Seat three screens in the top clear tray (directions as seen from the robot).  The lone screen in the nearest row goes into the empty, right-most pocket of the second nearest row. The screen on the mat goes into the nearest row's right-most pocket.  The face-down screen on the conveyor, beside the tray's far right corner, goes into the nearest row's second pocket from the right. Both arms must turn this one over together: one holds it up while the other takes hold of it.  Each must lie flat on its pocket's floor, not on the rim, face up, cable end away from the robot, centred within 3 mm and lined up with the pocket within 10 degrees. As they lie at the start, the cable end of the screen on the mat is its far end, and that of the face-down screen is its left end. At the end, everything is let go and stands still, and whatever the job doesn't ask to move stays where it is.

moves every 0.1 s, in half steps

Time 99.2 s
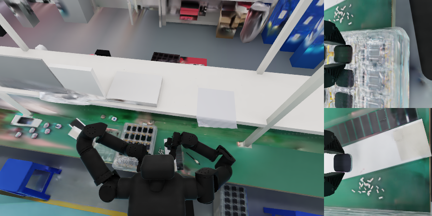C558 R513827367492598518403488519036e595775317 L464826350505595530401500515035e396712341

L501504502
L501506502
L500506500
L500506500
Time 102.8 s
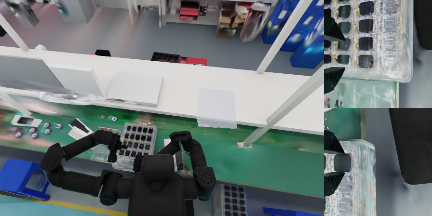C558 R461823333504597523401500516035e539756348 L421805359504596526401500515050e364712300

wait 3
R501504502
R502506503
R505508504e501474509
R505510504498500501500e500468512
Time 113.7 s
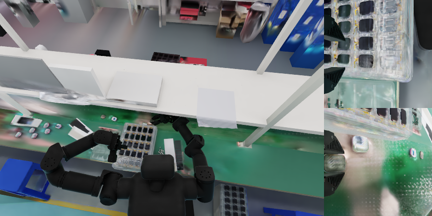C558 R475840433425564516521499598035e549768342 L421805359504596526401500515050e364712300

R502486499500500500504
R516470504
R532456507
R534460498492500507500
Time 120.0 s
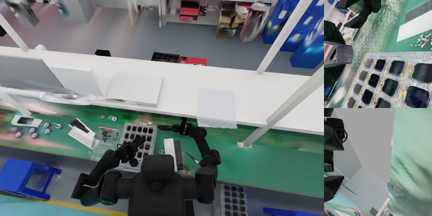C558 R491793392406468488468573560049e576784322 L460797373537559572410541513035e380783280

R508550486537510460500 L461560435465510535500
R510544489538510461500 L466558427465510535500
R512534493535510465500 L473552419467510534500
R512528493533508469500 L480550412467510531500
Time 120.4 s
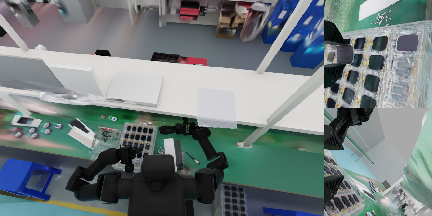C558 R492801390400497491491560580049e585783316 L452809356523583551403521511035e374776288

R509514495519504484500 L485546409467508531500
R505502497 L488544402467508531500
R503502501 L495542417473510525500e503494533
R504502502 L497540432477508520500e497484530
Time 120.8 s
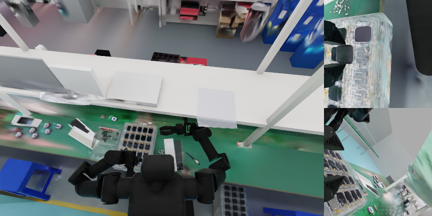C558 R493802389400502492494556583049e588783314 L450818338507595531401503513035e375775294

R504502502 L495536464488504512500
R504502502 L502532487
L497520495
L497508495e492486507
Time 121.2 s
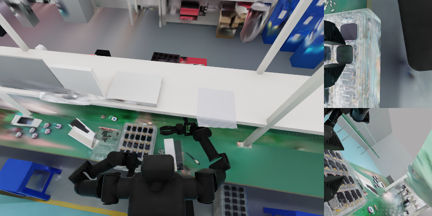C558 R493802390400502492495556583049e588783314 L450823335505596528401501514035e375774294

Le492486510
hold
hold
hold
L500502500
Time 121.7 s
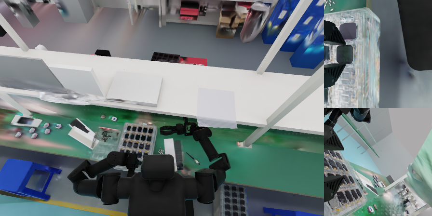C558 R493802390400502492495556583049e588783314 L449823335504596528401500515035e374773295

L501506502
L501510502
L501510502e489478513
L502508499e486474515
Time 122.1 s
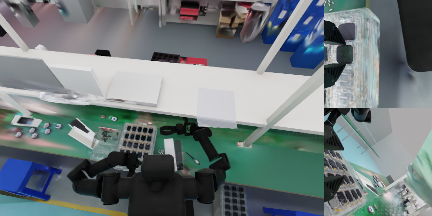C558 R493802390400502492495556583049e588783314 L450825335505596528401501514035e373771296

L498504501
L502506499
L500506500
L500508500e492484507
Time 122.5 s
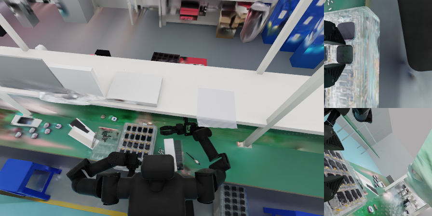C558 R493802390400502492495556583049e588783314 L450826335505596528401501515035e372770297

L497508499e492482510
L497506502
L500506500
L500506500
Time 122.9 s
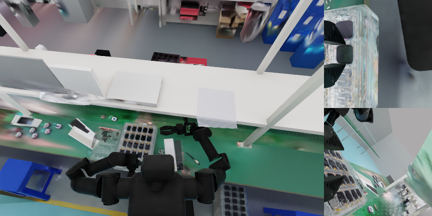C558 R493802390400502492495556583049e588783314 L449827335504596528401500515036e371768298

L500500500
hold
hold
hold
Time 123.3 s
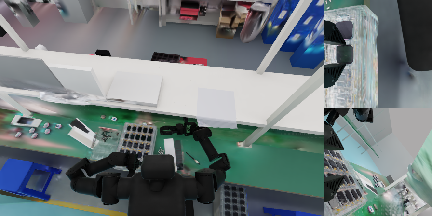C558 R493802390400502492495556583049e588783314 L450827335504596528401500515036e371768298

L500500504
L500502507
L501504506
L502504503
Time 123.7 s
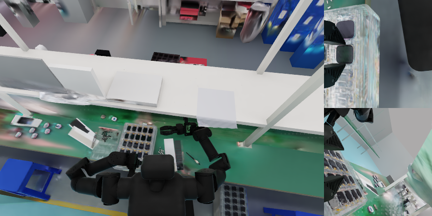C558 R493802390400502492495556583049e588783314 L450827336504596528401500515036e371768298

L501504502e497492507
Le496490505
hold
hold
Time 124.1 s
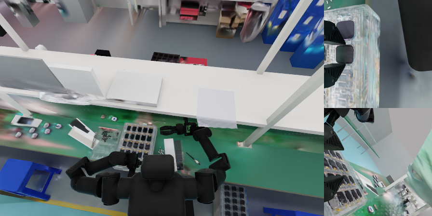C558 R493802390400502492495556583049e588783314 L450827336504596528401500515036e371767299

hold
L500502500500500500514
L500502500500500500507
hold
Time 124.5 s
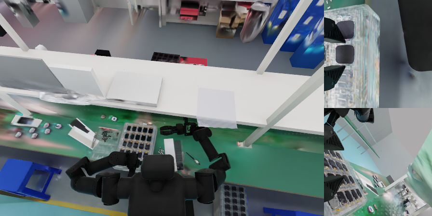C558 R493802390400502492495556583049e588783314 L450827336504596528401500515043e371767299

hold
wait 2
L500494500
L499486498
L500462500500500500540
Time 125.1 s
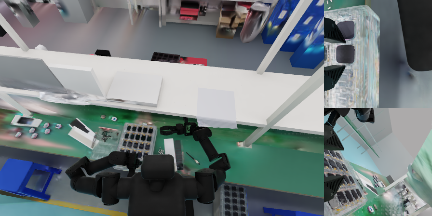C558 R493802390400502492495556583049e588783314 L450825336504596527401500515047e371767300

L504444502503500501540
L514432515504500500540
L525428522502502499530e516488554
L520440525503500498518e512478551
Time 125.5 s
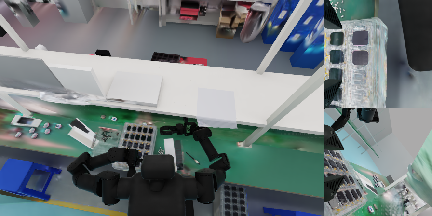C558 R493802390400502492495556583049e588783314 L452813338504596527401500514094e373765307

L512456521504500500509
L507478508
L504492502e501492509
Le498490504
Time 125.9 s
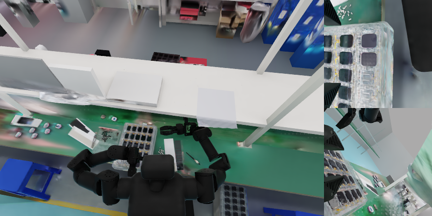C558 R493802390400502492495556583049e588783314 L453809340504596528401500514100e374763310

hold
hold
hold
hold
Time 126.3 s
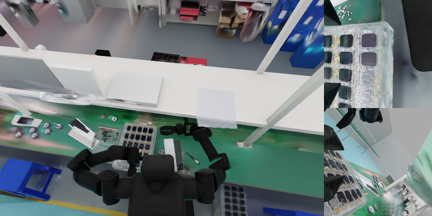C558 R493802390400502492495556583049e588783314 L453809340504596528401500514100e374763311

hold
hold
hold
hold
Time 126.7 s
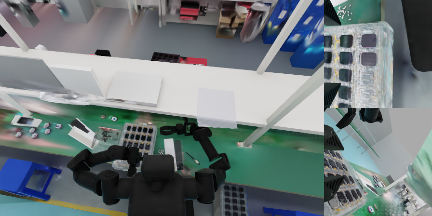C558 R493802390400502492495556583049e588783314 L453809340504596528401500514100e374763311

hold
hold
hold
hold
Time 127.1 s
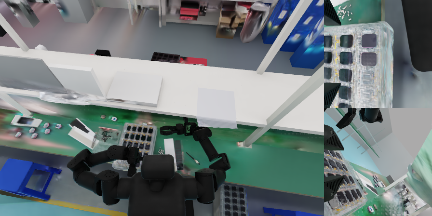C558 R493802390400502492495556583049e588783314 L453809340504596528401500514100e374763311

done
